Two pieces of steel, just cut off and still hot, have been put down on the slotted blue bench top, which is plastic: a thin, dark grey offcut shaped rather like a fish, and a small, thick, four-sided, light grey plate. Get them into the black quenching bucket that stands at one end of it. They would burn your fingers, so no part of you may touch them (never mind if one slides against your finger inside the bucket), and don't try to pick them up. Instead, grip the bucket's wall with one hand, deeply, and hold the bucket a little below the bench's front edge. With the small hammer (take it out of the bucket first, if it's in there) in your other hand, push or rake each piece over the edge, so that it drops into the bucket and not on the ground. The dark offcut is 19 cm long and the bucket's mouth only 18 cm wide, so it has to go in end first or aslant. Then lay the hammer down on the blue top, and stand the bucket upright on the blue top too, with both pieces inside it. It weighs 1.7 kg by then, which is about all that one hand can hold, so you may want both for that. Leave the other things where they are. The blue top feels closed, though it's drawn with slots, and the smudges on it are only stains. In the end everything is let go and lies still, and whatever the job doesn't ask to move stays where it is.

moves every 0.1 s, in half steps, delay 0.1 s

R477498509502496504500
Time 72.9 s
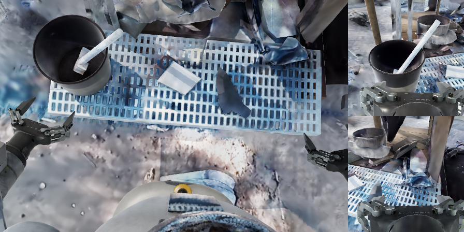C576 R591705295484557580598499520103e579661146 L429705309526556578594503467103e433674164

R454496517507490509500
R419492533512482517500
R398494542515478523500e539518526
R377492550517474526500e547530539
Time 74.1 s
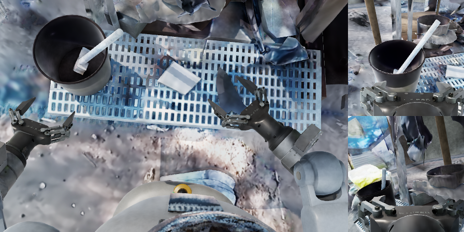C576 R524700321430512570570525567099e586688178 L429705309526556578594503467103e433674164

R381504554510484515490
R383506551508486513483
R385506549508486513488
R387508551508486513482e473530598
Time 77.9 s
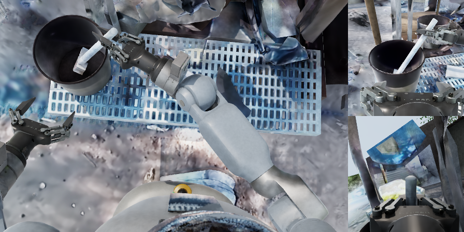C576 R449697355415494552549525584019e568700244 L429705309526556578594503467103e433674164

R445442492503498473490
R443432492503500473490
R439414493503500475490
R437402491503498475490e478458589
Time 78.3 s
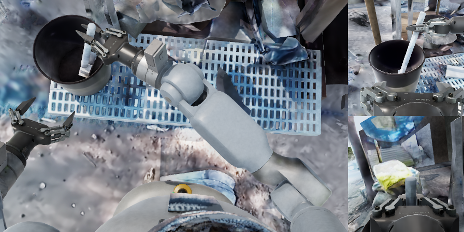C576 R440693354416515552554515583019e568696254 L429705309526556578594503467103e433674164

R437392491505496475490e473446602
R439392493507496473490
R451388491504498481490
R462386488505498487490e517376633
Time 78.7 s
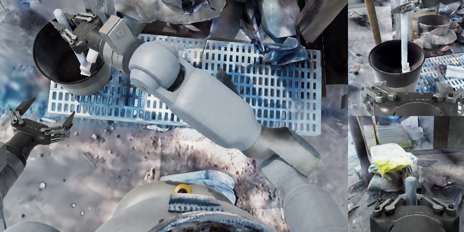C576 R429677353421532552556504583019e563686271 L429705309526556578594503467103e433674164

R485390490503498492490e545362630
R504384498507500493490e539374600
R508384499508500499490
R505394491506498501490
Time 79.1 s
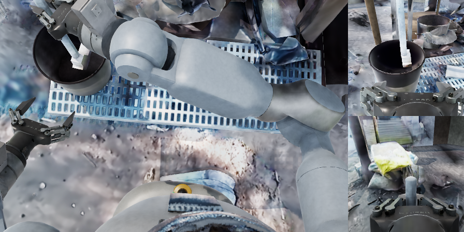C576 R427658351422537551555502583019e566665291 L429705309526556578594503467103e433674164

R506416495
R504434498506500503490
R500464498
R498478500e505476511
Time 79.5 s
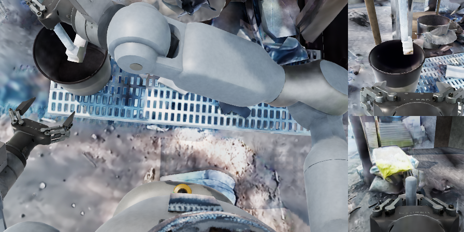C576 R427646349422536551555500584019e568655296 L429705309526556578594503467103e433674164

R500482504e505476509
R500482504
R498484504
R498484502
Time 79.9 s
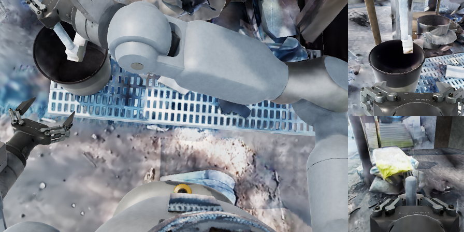C576 R428645349422535551555500584019e570653297 L429705309526556578594503467103e433674164

R498486500
R498490500
R498494500
R500496500
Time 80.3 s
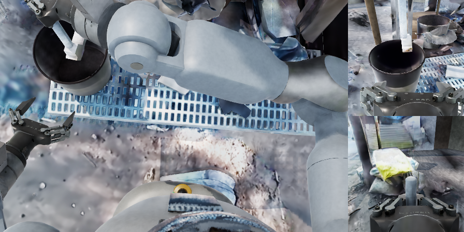C576 R427644349421534551555500584019e570653297 L429705309526556578594503467103e433674164

hold
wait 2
R521500486500496500490
R539502471500490498490
R569506448500482498490e603470484
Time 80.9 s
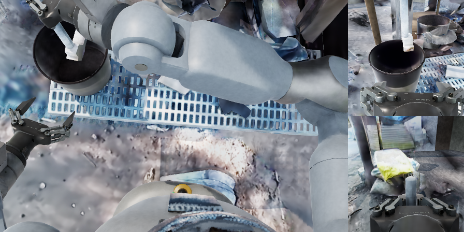C576 R430643348420534550553500585019e574652297 L429705309526556578594503467103e433674164

R585508432500476500490e630458473
R598508425502472498490
R600510420502472498490
R600512424502474498490
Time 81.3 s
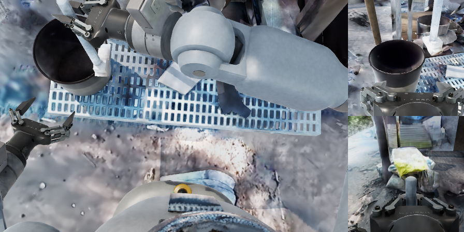C576 R447644334413534535537499593019e598646290 L429705309526556578594503467103e433674164

R601514430500476500490e618454424
R605530450500482500490e609456413
R609548466500488498490
R609564486
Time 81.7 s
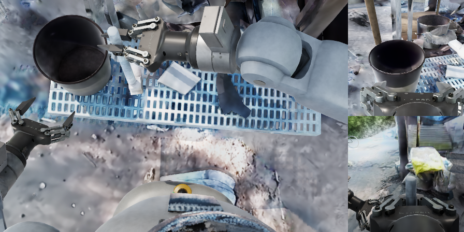C576 R468648322408534521521498598019e621639273 L429705309526556578594503467103e433674164

R608572494
R609578500
R609578500
R608576508498504500490
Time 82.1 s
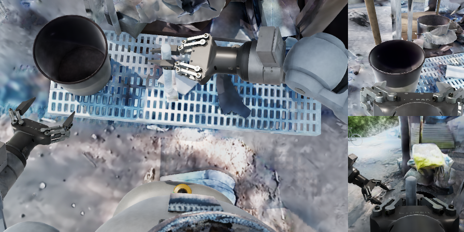C576 R490660320408534519519497598019e634636254 L429705309526556578594503467103e433674164

R608574514498506504490
R605572524499510510490e520506427
R604570533502514514490e513512438
R601562543504516518490
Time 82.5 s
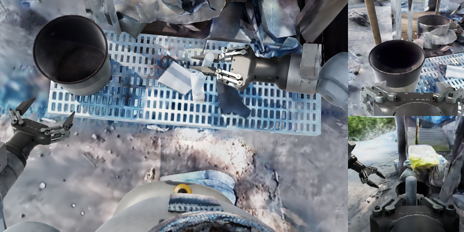C576 R511673323407528523523495597019e639635239 L429705309526556578594503467103e433674164

R600560549504516520490
R600560551504518520490
R600564549504518520490
R598562549504518522490
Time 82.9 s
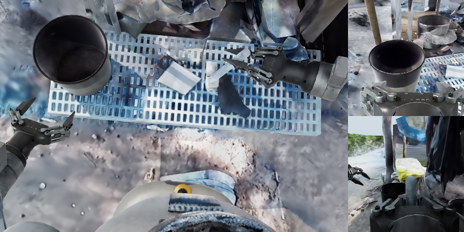C576 R530682332407512534534493594019e640639233 L429705309526556578594503467103e433674164

R596562550504518522490e482558500
R599560535504518520490e483558490
R601552521504518520490
R600544493500518516490
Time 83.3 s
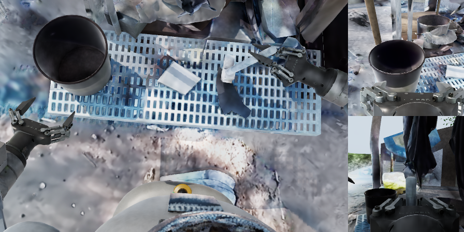C576 R548691340410495544544494590019e637647232 L429705309526556578594503467103e433674164

R596538473498518514490
R594532455496518515490e499518440
R593534449496518515490e491534420
R594540443493516513490
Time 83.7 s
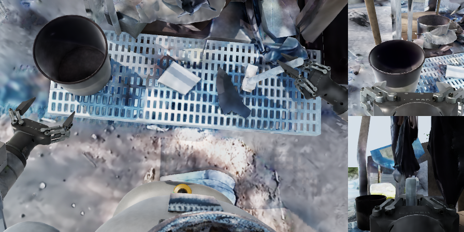C576 R567695335417484554555499584019e637651224 L429705309526556578594503467103e433674164

R592546441491516511490
R588558442486512504490
R584566440479508496490
R578584441472500481490e506476461
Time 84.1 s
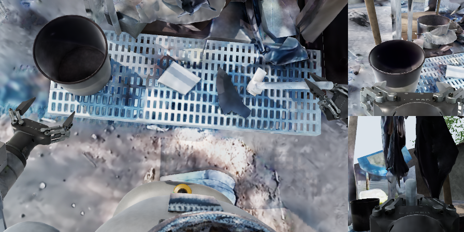C576 R584702325424481562563505578019e635654212 L429705309526556578594503467103e433674164

R572594442466496470490e508472465
R568600444462494466490
R564602443460492464490
R558602447464492466490
